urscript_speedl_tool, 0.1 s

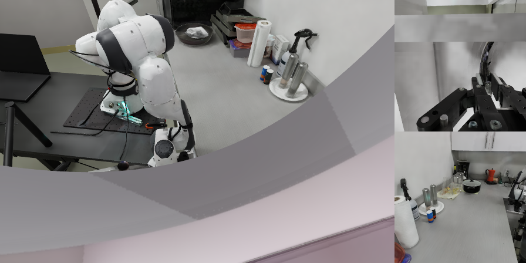R -131 933 427, -3 100 4, 23 4 -97, 17. Camera 795, 0 77 64, 100 0 0

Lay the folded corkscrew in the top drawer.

speedl(in_tool([0.001, 0.004, 0.026, 0.00, 0.00, 0.00]), a=5)
rq_move(254)
